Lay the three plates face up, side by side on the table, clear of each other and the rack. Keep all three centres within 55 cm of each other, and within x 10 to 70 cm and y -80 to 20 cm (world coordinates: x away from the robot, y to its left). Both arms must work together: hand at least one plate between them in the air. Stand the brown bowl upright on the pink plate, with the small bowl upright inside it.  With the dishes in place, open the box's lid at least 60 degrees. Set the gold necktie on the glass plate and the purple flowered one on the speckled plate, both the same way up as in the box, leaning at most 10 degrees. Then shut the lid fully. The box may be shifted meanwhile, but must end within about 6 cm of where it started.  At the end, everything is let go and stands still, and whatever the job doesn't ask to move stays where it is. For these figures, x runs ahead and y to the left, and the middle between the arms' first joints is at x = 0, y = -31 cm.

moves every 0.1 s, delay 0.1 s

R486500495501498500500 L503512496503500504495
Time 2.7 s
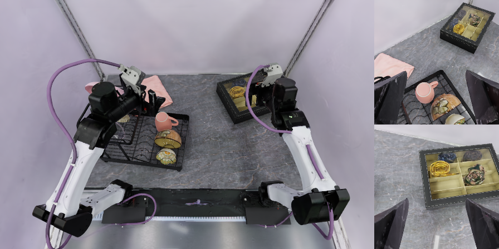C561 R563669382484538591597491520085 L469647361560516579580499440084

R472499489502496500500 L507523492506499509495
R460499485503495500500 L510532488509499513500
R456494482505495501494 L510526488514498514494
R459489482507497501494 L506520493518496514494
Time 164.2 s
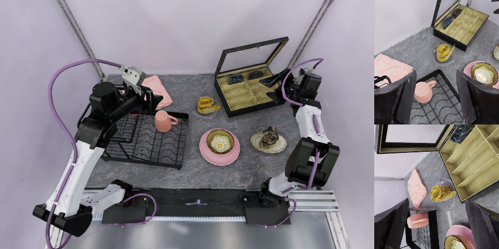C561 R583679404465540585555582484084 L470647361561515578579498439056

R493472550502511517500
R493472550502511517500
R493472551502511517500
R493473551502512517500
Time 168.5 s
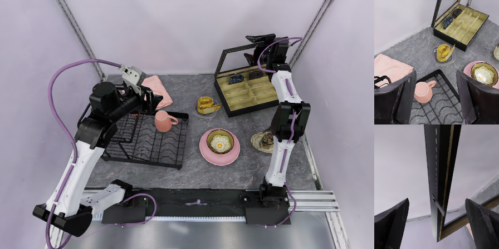C561 R570670457471524593511597479084 L470647361561515578579498439056

R498533509497502500500
R500534502496501500500
R501529501
R503521494494501499500
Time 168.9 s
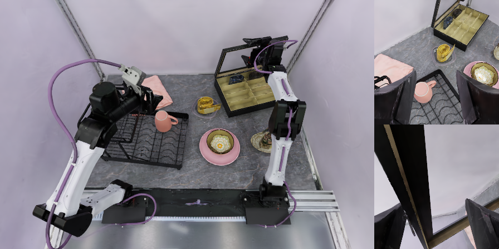C561 R569677459472526592511597476084 L470647361561515578579498439056

R506516487491501498500
R508518476483501496500
R511520465476501494500
R514524454470501492494
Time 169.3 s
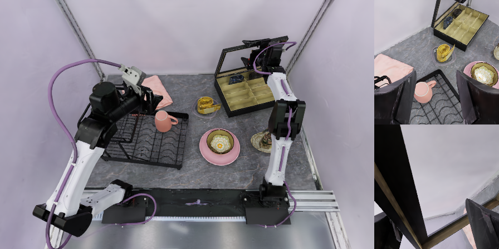C561 R569679458473530591512595472084 L470647361561515578579498439056

R515527446467500492494
R515531440470499493492
R516535436473499494500
R514533445478499495500
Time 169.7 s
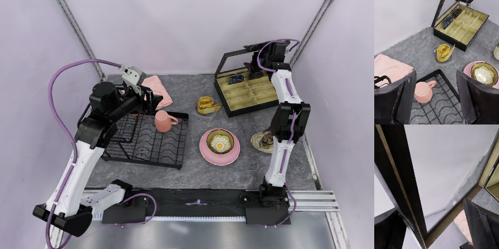C561 R571681448476547585517588456077 L470647361561515578579498439056

R514536445480499496500
R514537446483499497500
R512535450484499497500
R513538450485499497493
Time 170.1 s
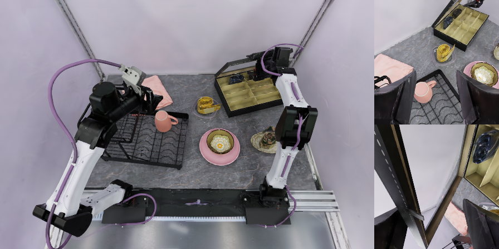C561 R575687437477556579519583447076 L470647361561515578579498439056

R513538452486499498493
R511536456487499498495
R512537456487499498500
R511535458489499498500
